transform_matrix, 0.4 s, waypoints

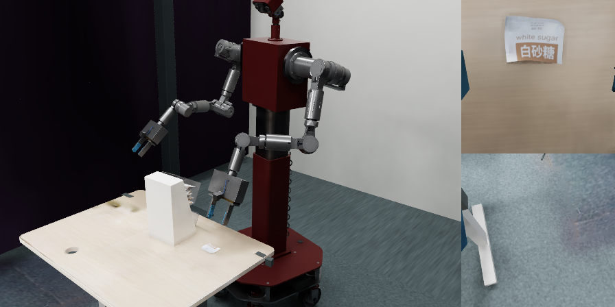R 512 -373 146, 73 0 -68, -2 -100 -2, 74. L 510 368 111, 43 9 -90, 20 -98 0, 73. Base. Camera 1311 1703 931, -51 -79 -34, -84 54 0
right matrix: 0.682 -0.023 0.731 0.512 -0.033 -0.999 0.000 -0.373 0.731 -0.024 -0.682 0.146; gripper: 0.074
left matrix: 0.882 0.197 0.428 0.510 0.178 -0.980 0.086 0.368 0.437 0.000 -0.900 0.111; gripper: 0.073
base: 0.000 0.000 0.000

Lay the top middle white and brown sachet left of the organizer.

right matrix: 0.681 -0.023 0.732 0.512 -0.034 -0.999 0.001 -0.374 0.732 -0.026 -0.681 0.146
left matrix: 0.884 0.200 0.423 0.509 0.178 -0.980 0.090 0.370 0.433 -0.005 -0.902 0.109; gripper: 0.074
